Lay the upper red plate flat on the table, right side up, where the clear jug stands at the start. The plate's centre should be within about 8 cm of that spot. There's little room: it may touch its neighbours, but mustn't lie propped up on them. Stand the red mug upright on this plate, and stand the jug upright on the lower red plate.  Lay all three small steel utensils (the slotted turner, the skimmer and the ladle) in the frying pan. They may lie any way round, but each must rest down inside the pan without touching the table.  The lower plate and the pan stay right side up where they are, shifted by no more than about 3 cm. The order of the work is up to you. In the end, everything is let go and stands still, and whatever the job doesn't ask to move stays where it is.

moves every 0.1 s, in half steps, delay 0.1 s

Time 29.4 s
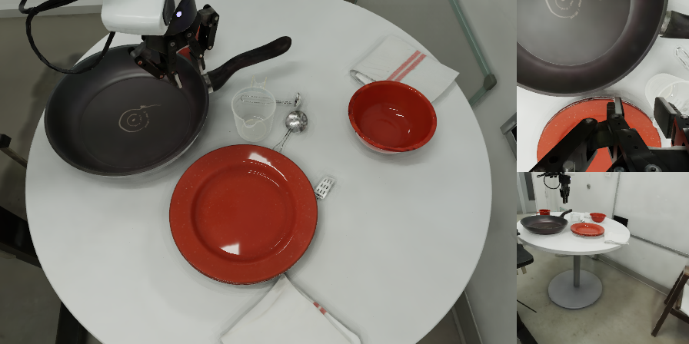C563 R477612349503600507581493558036e377482326

R564540516497518493500
R557534513497516495500
R549528509497512495500
R544520506497510495500
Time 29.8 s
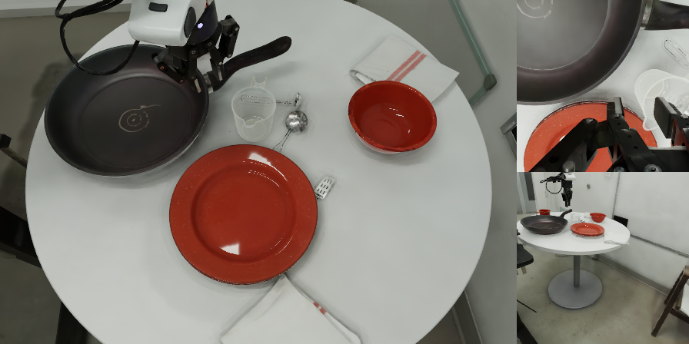C563 R483618352505600507585492552036e383487328

R540516505497510495500
R536514503495510495500
R534512502494508497500
R532512504494508497500
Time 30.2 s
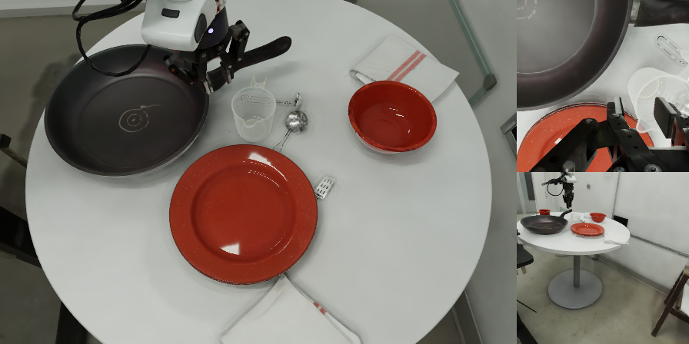C563 R486621353506600506587491548036e385491329

R532512504496508497500
R526508501496506497500
R523504498496504497500
R519502495
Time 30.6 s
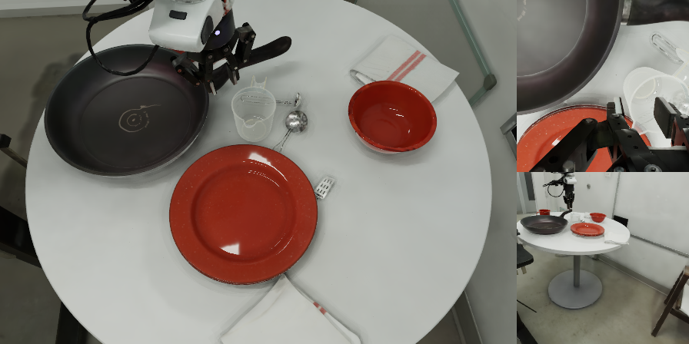C563 R488623354507600506588491547036e387493330

R517498497
R515498497
R511498498
R506500499
